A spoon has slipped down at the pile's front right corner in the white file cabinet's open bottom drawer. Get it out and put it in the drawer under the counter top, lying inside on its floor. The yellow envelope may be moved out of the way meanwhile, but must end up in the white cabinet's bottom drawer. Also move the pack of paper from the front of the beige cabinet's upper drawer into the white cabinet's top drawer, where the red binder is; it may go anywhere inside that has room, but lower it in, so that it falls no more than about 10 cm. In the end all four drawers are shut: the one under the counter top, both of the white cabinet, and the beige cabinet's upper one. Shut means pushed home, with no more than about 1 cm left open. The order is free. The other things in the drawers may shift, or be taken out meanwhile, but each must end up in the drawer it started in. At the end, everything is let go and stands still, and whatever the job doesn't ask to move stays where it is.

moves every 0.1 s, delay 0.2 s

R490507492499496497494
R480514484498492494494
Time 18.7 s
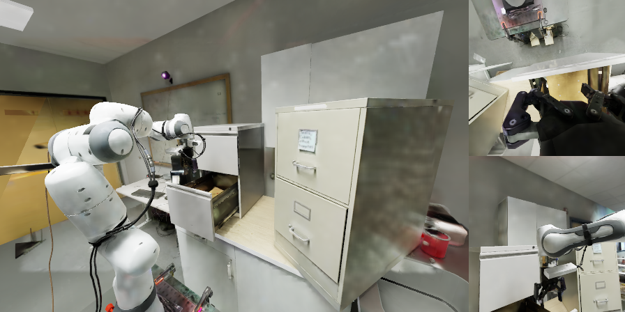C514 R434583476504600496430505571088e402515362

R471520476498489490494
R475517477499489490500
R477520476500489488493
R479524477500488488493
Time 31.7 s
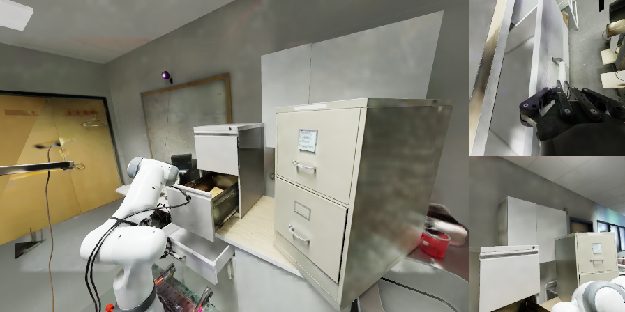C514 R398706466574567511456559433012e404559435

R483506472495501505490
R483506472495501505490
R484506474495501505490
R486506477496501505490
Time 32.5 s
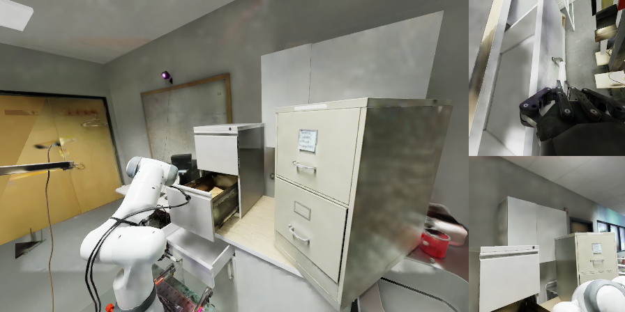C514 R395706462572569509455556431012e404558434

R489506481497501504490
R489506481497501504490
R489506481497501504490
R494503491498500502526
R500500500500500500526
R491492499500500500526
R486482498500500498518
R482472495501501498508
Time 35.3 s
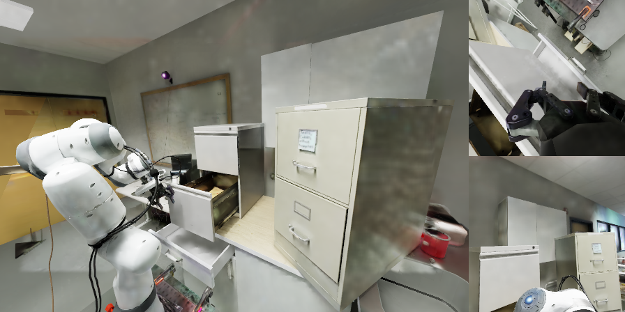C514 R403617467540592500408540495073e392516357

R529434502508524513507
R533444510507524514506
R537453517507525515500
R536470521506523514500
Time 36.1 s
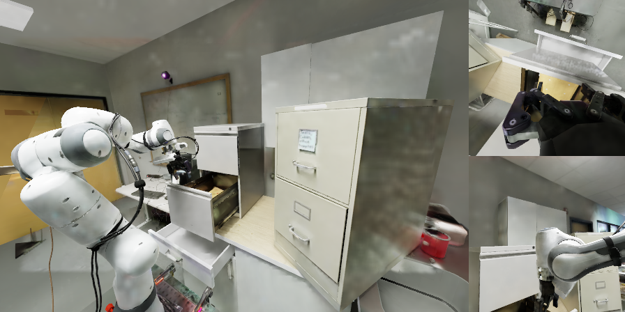C514 R427587478522597508409517539087e394516354

R524519532504518510500
R516517524503515509500
R516520523503514508500
R516523523503514508500
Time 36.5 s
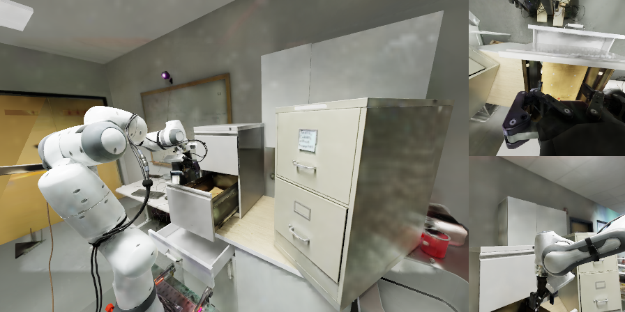C514 R437590487517598510415509552087e399515363

R518527525503515507500
R514524520502513507500
R515527520502513506500
R517529521502514506500
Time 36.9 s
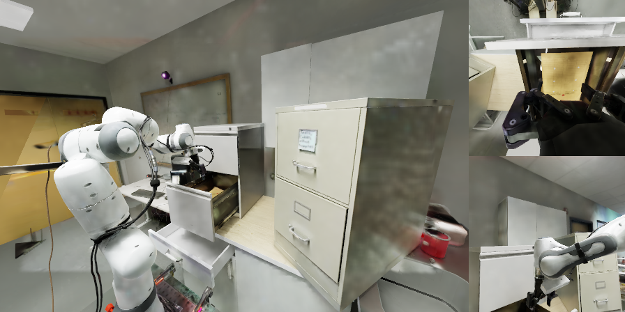C514 R443595493514598513420504559087e404515369

R519532523503515506500
R515527518502512505500
R517529518501512504500
R518531519501512503500
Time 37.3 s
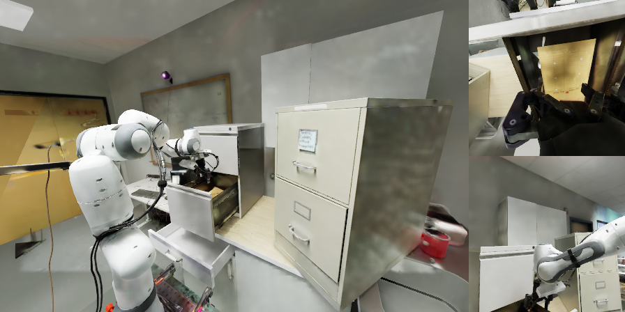C514 R451603500511598516427497568087e411516376

R521534521502513503500
R516530517501511503500
R517532517501511504500
R518533519501512504500
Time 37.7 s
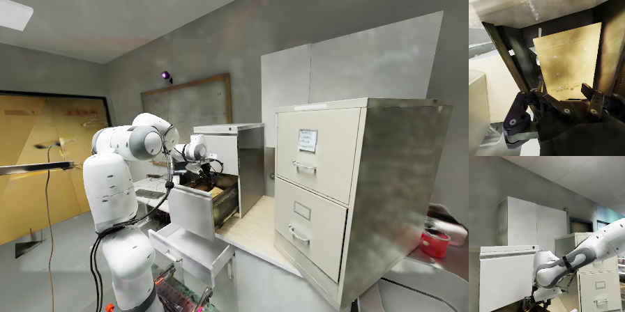C514 R457611505510598519433492574087e417517382

R519535520502513503500
R515531517501511503500
R513529515501510503500
R511525513500509503500
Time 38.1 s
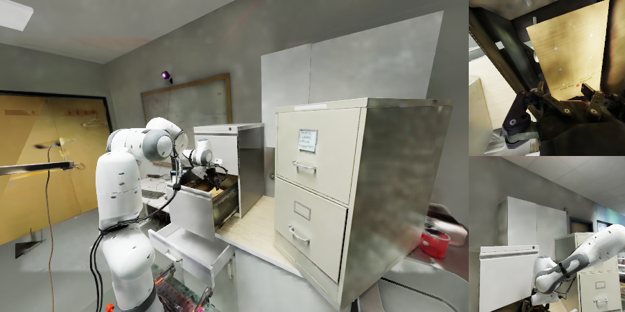C514 R463618510509597521439489578087e422519388

R509522511500509502500
R507520510500508502500
R505518508500507502500
R503515506499507502500
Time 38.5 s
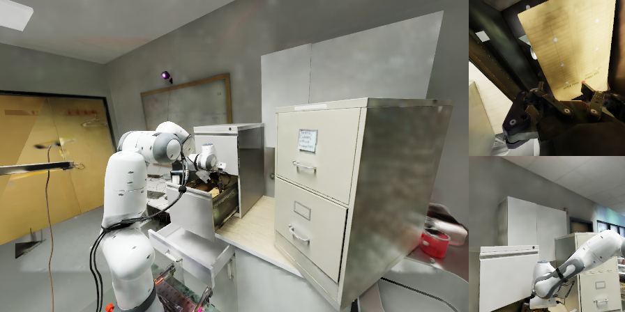C514 R468625514509597523444486581087e427522393

R502513505499506501500
R501512504499506501500
R500512504499506501500
R500512503499506501500
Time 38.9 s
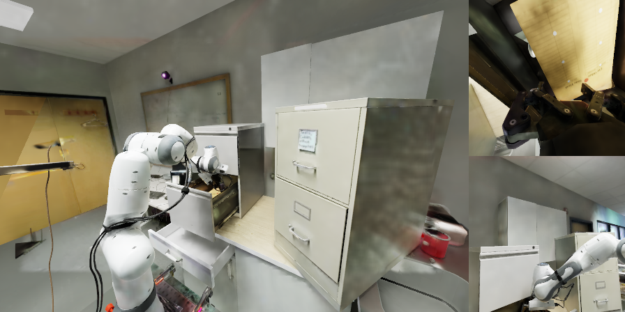C514 R471628516509597524447484583087e429524395

R499511502499505501500
R498509501498504501500
R496507500498504501500
R495506500498504501500
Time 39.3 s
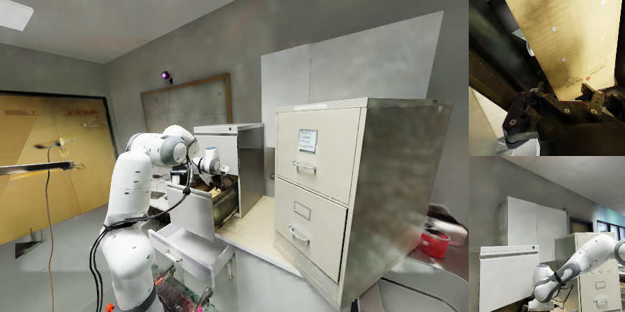C514 R472630517509596525448483584087e430525396

R495505499498504501500
R495505498498503501500
R495505498498503501500
R495504498
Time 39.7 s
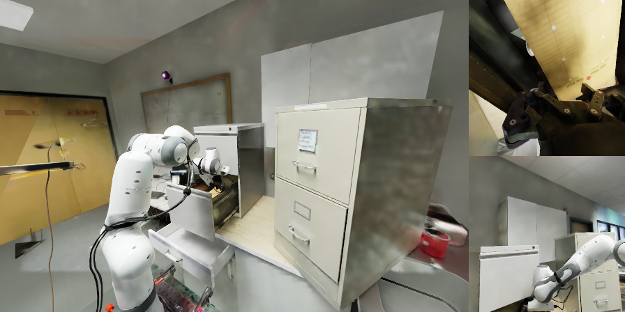C514 R472631517509597525450483585087e431525397

R497502498
R498500498
R500499498
R501499498
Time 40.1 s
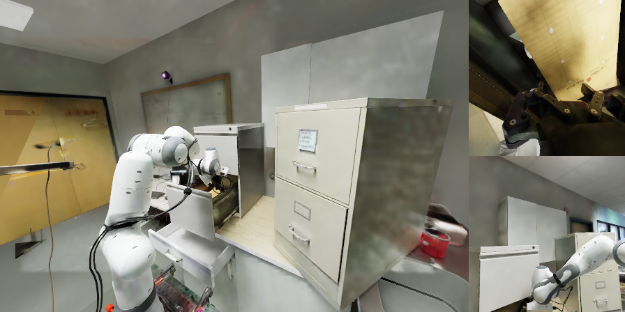C514 R471632517509597524452483586087e431526398

R501499499
hold
hold
hold
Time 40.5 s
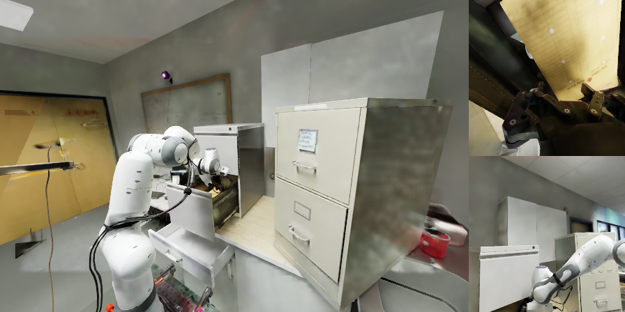C514 R471632517509597523452484586087e431526398

R500514499
R501529498
R501539498
R501544500
R500539502
R499532503
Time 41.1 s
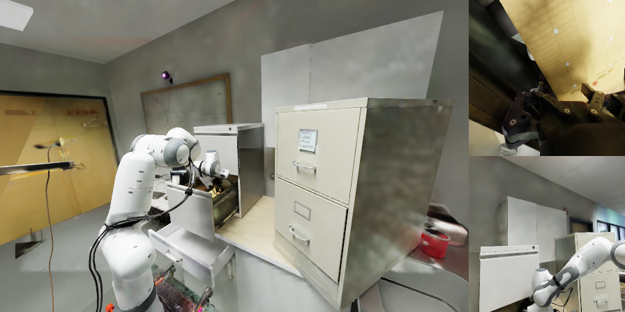C514 R471638516508597521451486586087e432527399

R497522504503500499500
R496515505504500500500
R493507505505500500500
R492503505505500501500
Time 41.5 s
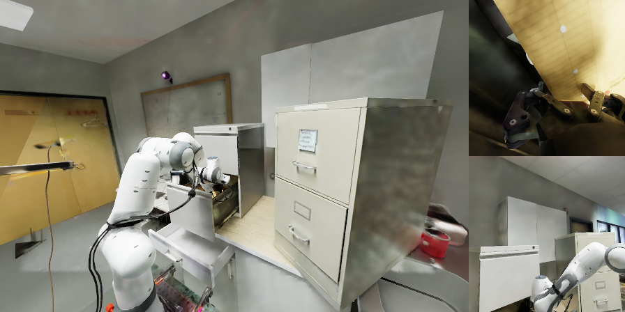C514 R471648517508597521451486586087e435530403

R490501505505500501500
R489500505505501502500
R489492505507501503500
R490483504509501505500
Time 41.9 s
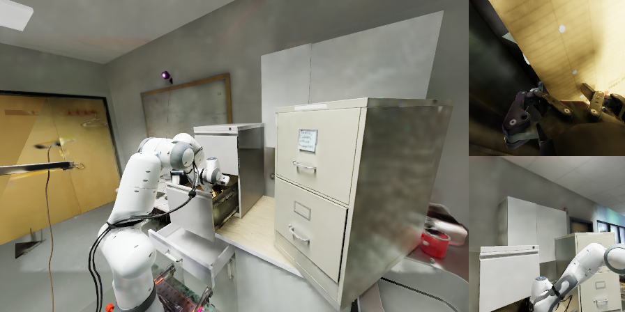C514 R470648518508597523451484585087e435531404

R490476503511500507500
R491470500512498507500
R489466499512497507500
R487465499512495507500
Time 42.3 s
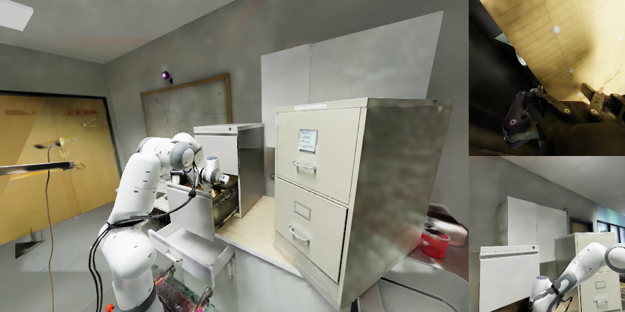C514 R469645521505596528453478585087e435530402

R484465499512495507500
R483466500511494506500
R479463502511493507500
R476459503511493507500
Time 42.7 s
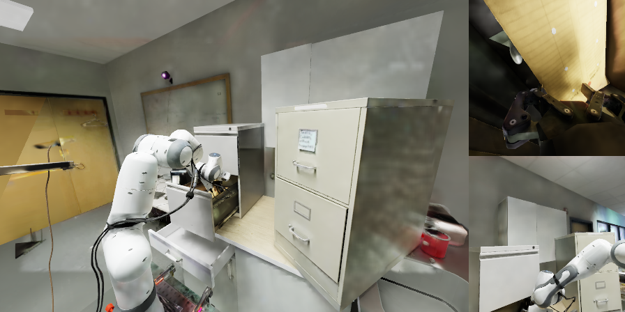C514 R467635522496593537452466581087e435527397

R471458505509492507500
R469458505507491506500
R466459507505491505500
R467460509504491505500
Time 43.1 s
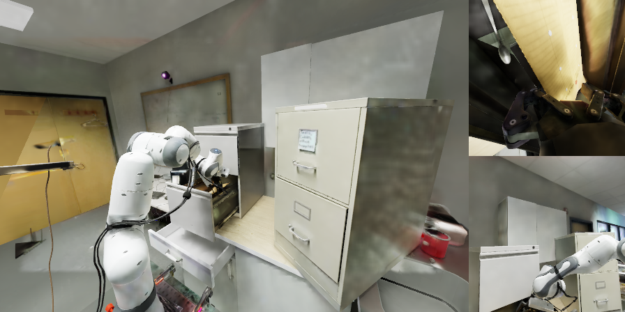C514 R461624525488589545450456574087e433524393

R466463511502491504500
R466466512501491504500
R464471515499490502500
R462476517498490501500
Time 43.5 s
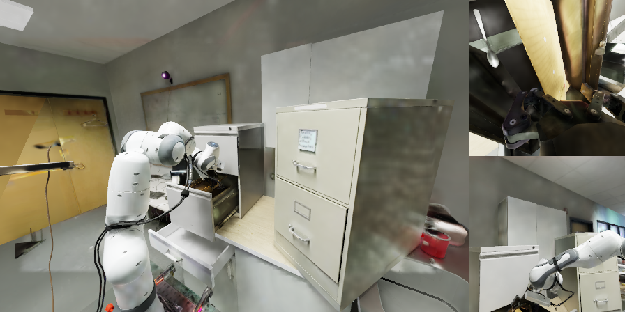C514 R449612529479587545445452568087e429523392

R461483521496492498500
R461491525494495496500
R465501526494498496500
R471509525494500496500
